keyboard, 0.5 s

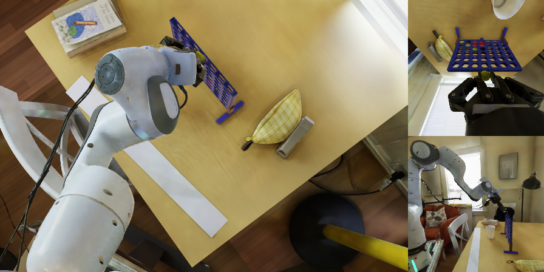R -20 990 306, 43 84 34, -63 1 78, 31. Camera 1266, 0 99 12, 100 0 0

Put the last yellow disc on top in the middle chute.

> d2 f2 w2 x13
